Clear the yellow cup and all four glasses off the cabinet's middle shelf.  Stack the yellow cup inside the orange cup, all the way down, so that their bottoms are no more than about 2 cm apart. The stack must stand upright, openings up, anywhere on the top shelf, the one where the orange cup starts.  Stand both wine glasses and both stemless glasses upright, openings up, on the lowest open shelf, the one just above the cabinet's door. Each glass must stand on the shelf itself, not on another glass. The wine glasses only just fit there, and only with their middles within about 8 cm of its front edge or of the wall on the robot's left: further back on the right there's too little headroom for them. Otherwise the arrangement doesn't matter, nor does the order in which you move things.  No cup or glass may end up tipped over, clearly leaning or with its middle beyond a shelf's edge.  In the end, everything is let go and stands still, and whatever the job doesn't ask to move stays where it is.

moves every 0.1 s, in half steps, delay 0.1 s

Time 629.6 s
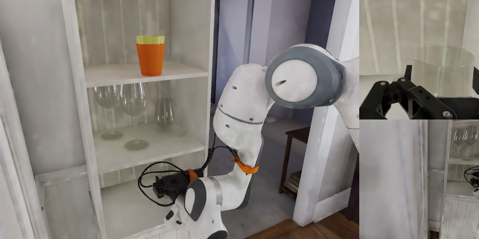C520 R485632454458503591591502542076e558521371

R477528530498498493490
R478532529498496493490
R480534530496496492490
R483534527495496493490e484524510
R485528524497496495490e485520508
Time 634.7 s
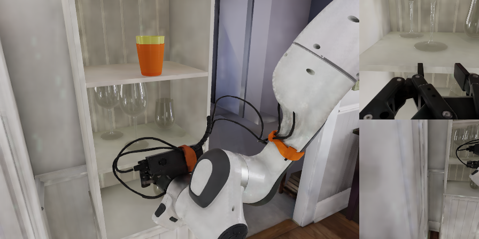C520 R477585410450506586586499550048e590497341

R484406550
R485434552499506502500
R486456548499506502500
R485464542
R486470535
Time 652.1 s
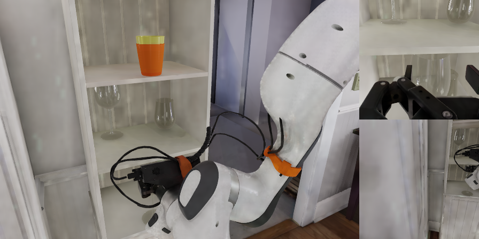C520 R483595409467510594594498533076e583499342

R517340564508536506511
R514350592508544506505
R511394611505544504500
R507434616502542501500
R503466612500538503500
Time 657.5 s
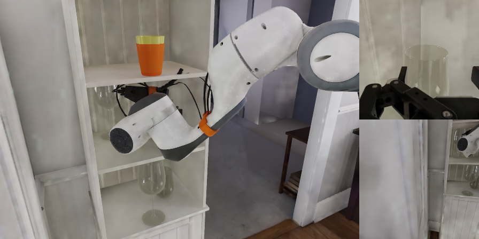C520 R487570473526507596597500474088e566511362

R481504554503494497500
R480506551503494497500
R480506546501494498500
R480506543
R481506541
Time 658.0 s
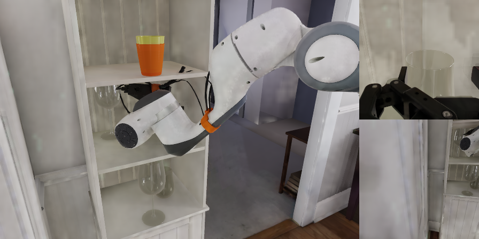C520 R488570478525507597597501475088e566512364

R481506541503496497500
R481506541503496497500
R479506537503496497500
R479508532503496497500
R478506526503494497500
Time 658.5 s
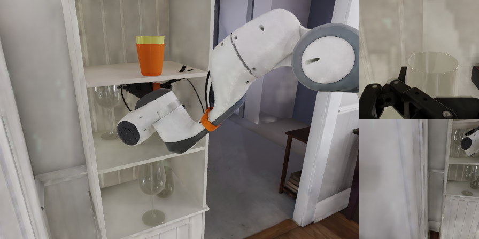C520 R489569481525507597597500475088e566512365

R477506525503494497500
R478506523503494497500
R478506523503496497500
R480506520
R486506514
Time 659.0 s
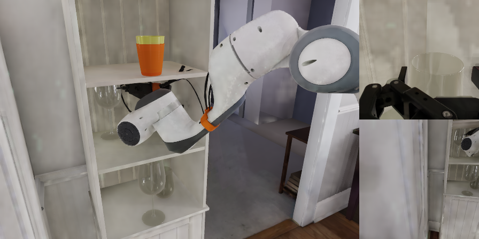C520 R487570483524506597597500476088e565513366

R491504508
R496500502
hold
R503496497
R503496497
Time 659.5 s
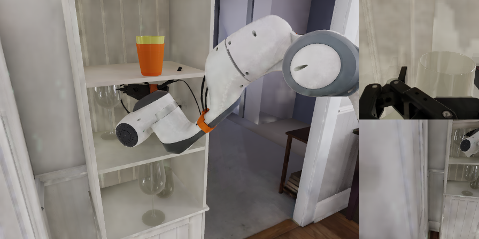C520 R485571484523505597597499477088e564515367

R504498495
R504498495
R504498495
R504498495
R504498495
R504498495
R504498495500500500460
R504498495500500500460
R504498495500500500460
R504500495500500500460
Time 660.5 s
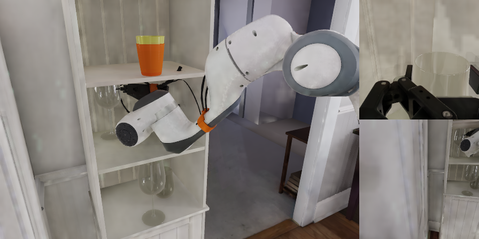C520 R485570484523505597597499477073e564515367

R503500497500500500460
R503500497500500500460
R501500498500500500460
hold
hold
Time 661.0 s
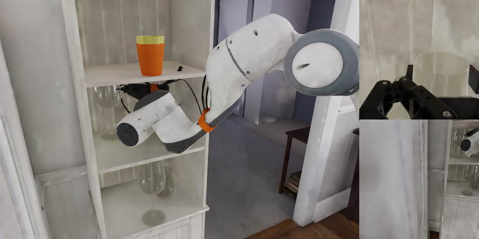C520 R486570484523505597597499477073e564514366

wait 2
R499492489500498503490
R499484476
R508482450500492503490
R518480426500488503490
R525482417500486503490
R532482409502482504490
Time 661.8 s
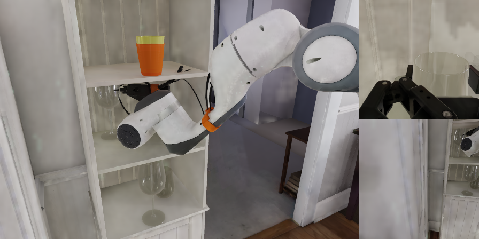C520 R486570476519506598598498481073e568510362

R537482406503480503490
R538484404503478503490
R532484430503484503490
R531482429505484504490
R529480425505482504490
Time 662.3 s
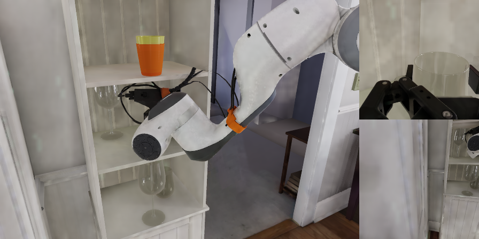C520 R492569460510507599600497490073e579502353

R528482414503480505490
R521480434503484505490
R524478431505484507490
R525476427505482507490
R525478417505480507490
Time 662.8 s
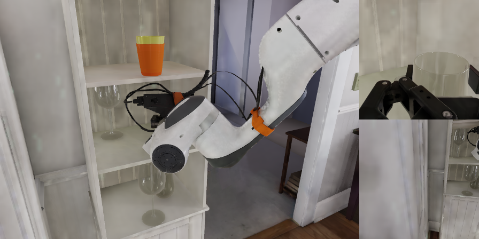C520 R496569447500507600600498500073e589498346

R518476435505484507490
R519474430505482507490
R520472426505482507490
R523472417503480505490
R517472436505484507490
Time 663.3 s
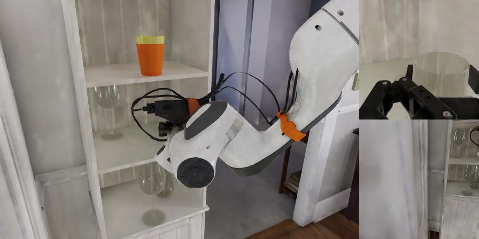C520 R501570432489508599599498511073e600495337

R517482433505484507490
R518494432505484507490
R515504429505482507490
R510526438505484507490
R507542451505486507490
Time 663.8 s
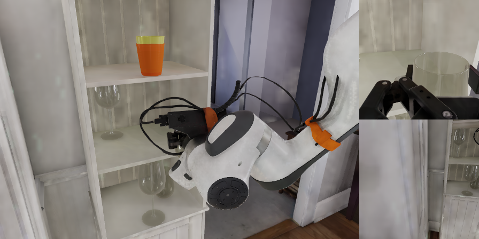C520 R505574420481508598598497519073e608495332

R502556463505490507490
R495538478505494507490
R486544488506496508490
R480552496508498506490
R476566501508498506490
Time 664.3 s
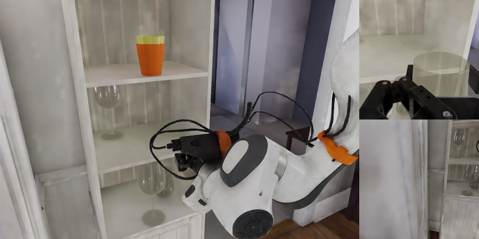C520 R509587415477509597597498523073e604495333

R473556501508498506490
R469564503508500506490
R469568503506500508490
R466576503506500508490
R462560505506498508490
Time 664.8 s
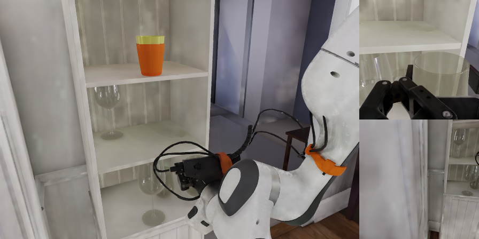C520 R511600414477509597597497524073e593496338

R461566506506500508490
R460572508506500508490
R461582509506500508490
R461566509506500508490
R459570521506500508490
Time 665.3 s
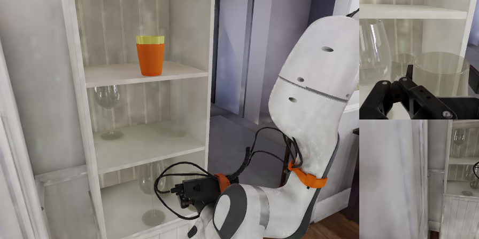C520 R510616415477509597597497524073e577502346

R456570534506500508490
R456576546506500508490
R453568568505500507490
R452556588505500507490
R453542596506502508490
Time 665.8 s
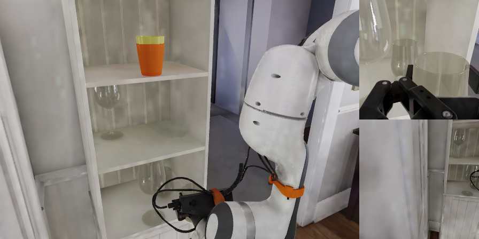C520 R507627421475509597597497525073e566508353

R460524576506502508490
R462516567505502507490
R462510557505500507490
R462506557502500507490
R465508554502500507490
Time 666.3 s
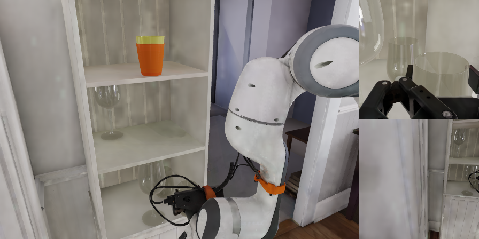C520 R504630431476506597597497524073e561513359

R468508551500500506490
R470508545
R472508537
R473510532
R473514529
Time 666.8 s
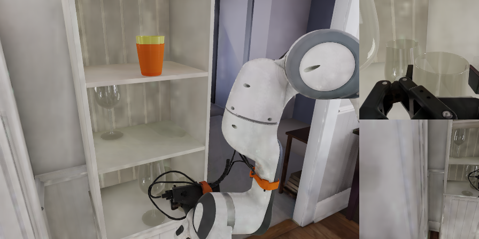C520 R503631437476507597597498524073e560515362

R474518531
R476518529
R477514525
R476510522
R478506520
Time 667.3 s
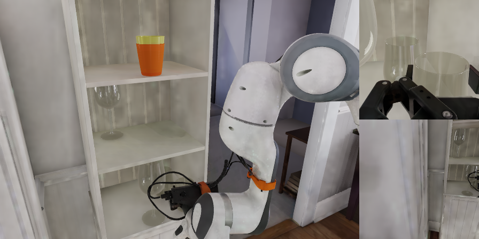C520 R502633438477507597597497524073e559517363

R479504519503500505490
R479502519
R482504516
R488504511
R495502506
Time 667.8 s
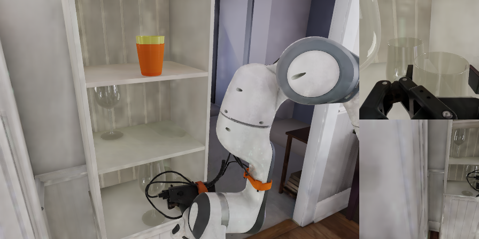C520 R499633441476506597597499524073e558518364

hold
R503502497
R504502495
R504502495
R504502495
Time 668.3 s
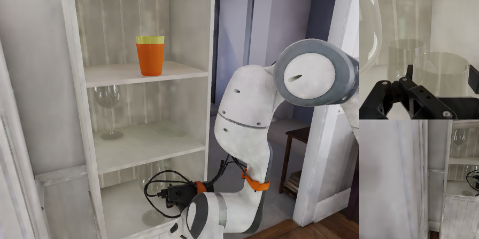C520 R499633441476505597597500524073e558519365

R504502495
R504502495
R504502495
R504502495
R504502495498500499516
R502500494498500499516
R501500496498500499516
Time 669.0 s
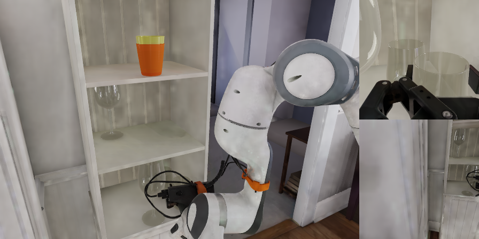C520 R500634441476505597597499524079e557519365

R500496497497500500509
R499484489
R502474478
R510464451
R519454430
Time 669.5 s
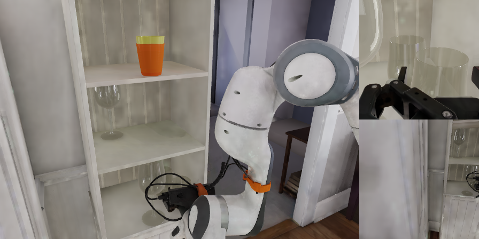C520 R499635438475506597597499525089e558518363

R526448422
R523432410503500503500
R520420402503496503500
R503386409503488503489
R487358419503482503489
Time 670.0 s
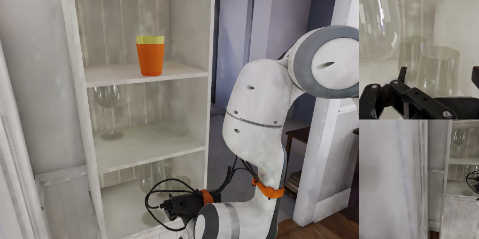C520 R500628422471506596596500529086e564511356

R473332438503478500483
R484364463500484497491
R478360471500480497493
R468356473500476497491
R453344469500470497491
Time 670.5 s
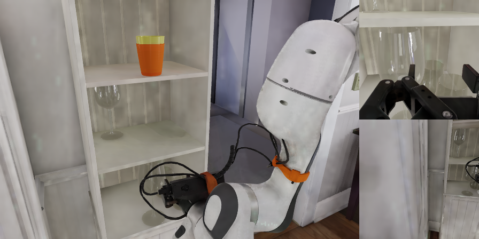C520 R494606413459505591591501541066e582500345

R442334482500468497485
R435328493503468497492
R424344522503472497489
R407362545503476497495
R406404565501484496495
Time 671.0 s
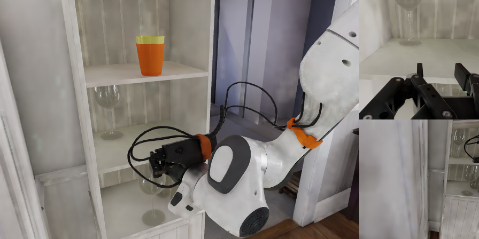C520 R481580412443504582582502557045e598495338

R409442575501490496500
R410472579501494496500
R425492565500496494500
R422500568500498494500
R421500572500498494500
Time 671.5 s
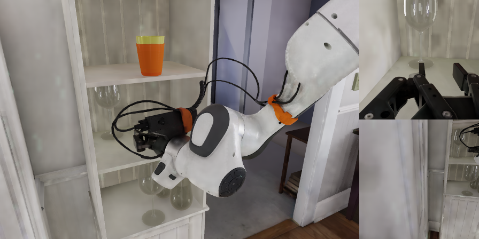C520 R469573422439504580580502560044e594496342

R415496580
R428494570
R429494569
R436494561
R440492556
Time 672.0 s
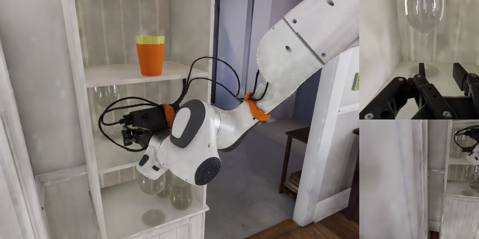C520 R458574434440504580580502560044e584500349

R446492552
R453492547
R459490539
R470490530
R473488527
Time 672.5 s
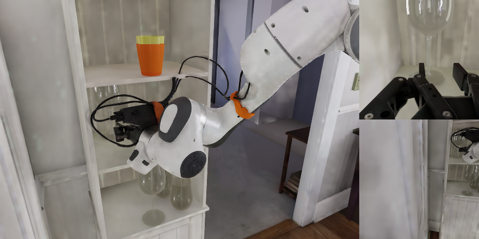C520 R452574439440504580580502560044e579502353

R477488525
R475486526
R475488526
R474488528
R478488523
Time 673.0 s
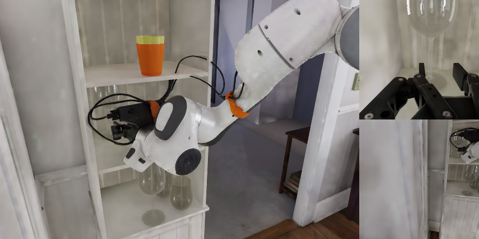C520 R450574442440505580580502560044e577503355

R482488519
R487488515
R490488512
R491488511
R495492506
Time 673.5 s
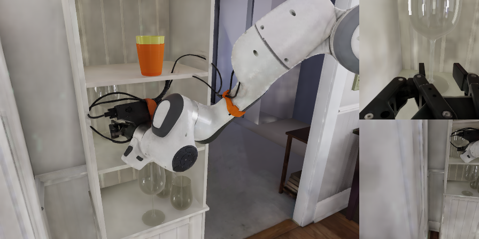C520 R448573444439505579579500561044e576504356

R497498503
hold
hold
hold
hold
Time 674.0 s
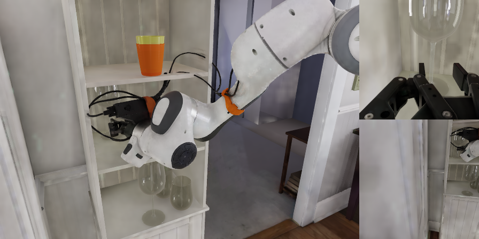C520 R448573444439505579579500561044e575504356

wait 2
R494498508
R486498517
R469498540
R457502555
R454504558
R454506555
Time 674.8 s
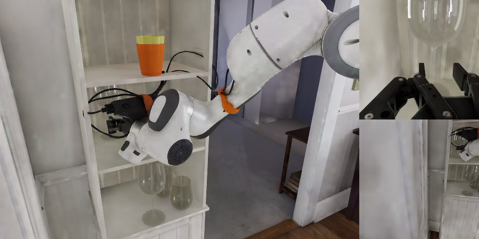C520 R444572449439505579579500561044e573506359

R457508548
R462506539
R467504533
R473502527
R479502519
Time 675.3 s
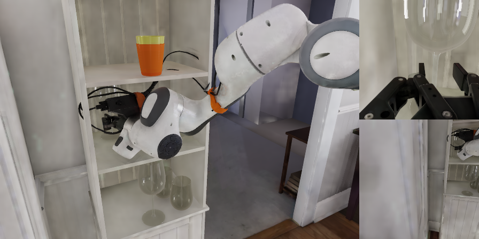C520 R438573457439505579579500561044e568511364

R482500516
R483502514
R484502516
R483502517
R487502513
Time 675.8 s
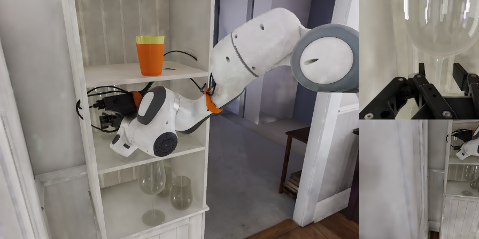C520 R436572459439505579579500561044e566513365

R489502509
R493502505
R496502502
hold
hold
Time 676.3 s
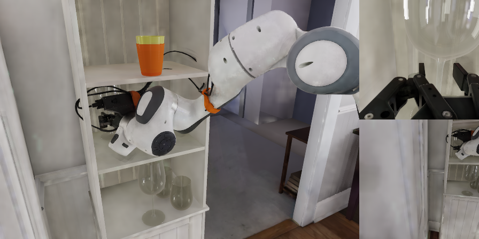C520 R435573460439505579579500561044e565514366

hold
R499500502500500500460
R499500502500500500460
R500496500500500500460
R500494500500500500469
R504494495500500500479
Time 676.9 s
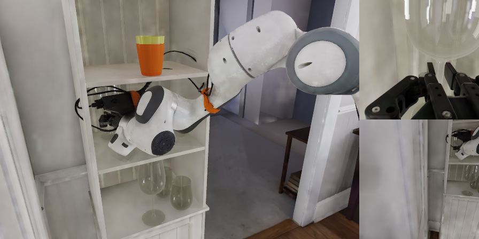C520 R435572460439505579579500561010e565514366

R508496491500500500488
R518496479500500500492
R530496465500500500492
R543496445500500500492
R556496424
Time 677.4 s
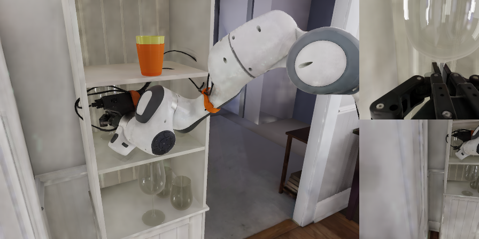C520 R436572459439505579579500562008e566512365

R564496408
R571496400
R573496394
R574496393499506504492
R574496393498508506492
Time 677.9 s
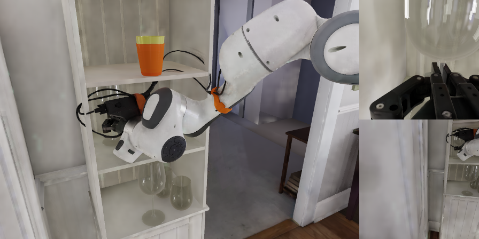C520 R441572445437506577577497564008e572507359

R574494393498508506492
R574494393499508504492
R575494395499508504492
R576494397500508503492
R575494398503508503492
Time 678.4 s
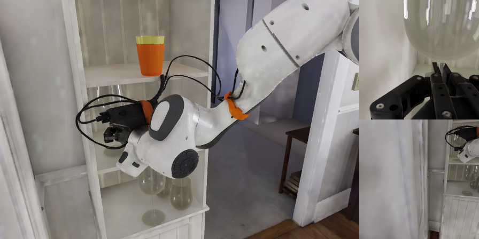C520 R447572427437507577577500563008e580501350

R575494398503508503492
R575492401503508503492
R575492401502508501492
R575492404503508500492
R575492404504508501492
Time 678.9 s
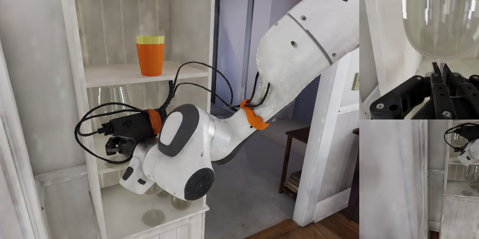C520 R454572410437507577577500563008e587498343

R577492405504508501492
R572506414503510503492
R568518422503510503492
R558546447504510501492
R545568468504510501492
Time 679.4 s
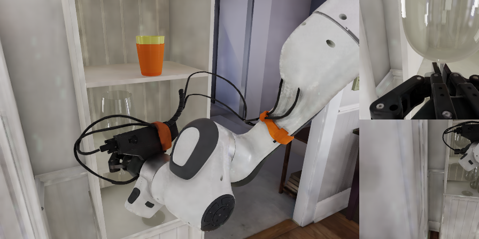C520 R460576393437508577578500563008e591497339

R536574486505510504492
R524582496502510507492
R514586499502508507492
R507588498504506508492
R504560498505504509492
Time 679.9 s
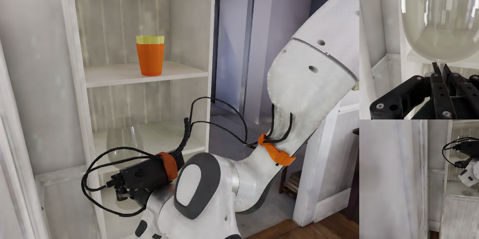C520 R464594392440510579580498560008e583499341

R498558496505504509492
R495558496505502509492
R492566494505502509492
R494550495505502509492
R493556496505502509492
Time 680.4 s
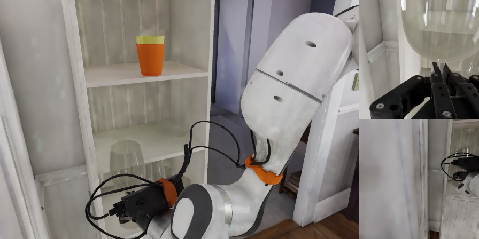C520 R464609391441510580580498559008e571504345

R491560495507502511492
R491568495507502511492
R493552496505502509492
R489558501505502509492
R486552507505502509492
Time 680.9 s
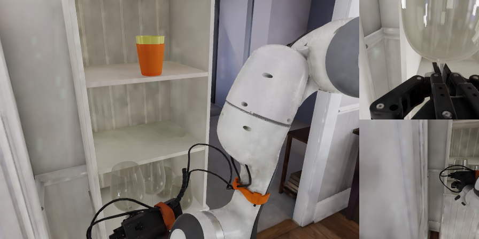C520 R463624391442510581581498559008e559512348

R487548513507500511492
R485536521507500511492
R483520527507500511492
R483506530507500511492
R486492522507500511492
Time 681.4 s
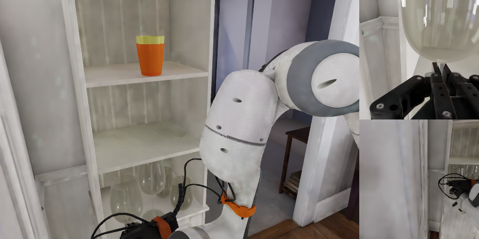C520 R460634395442510581581498558008e551520352

R490488518505500509492
R493488515505500509492
R496488515505500509492
R496490515505500509492
R498494512504500508492
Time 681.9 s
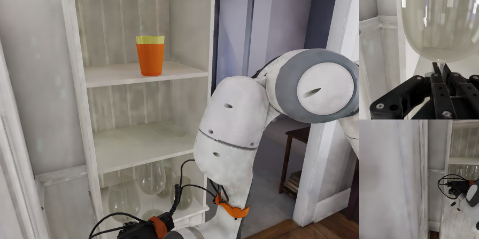C520 R458636397442509581581498558008e549522353

R502498507504500508492
R505500504504500508492
R506500502504500508492
R506500502503500505492
R507500501
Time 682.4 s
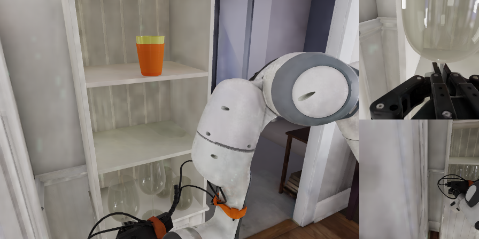C520 R457636398442507581581499558008e548523353

R507500501
R507500501
R507500501
R507500501
R506500500
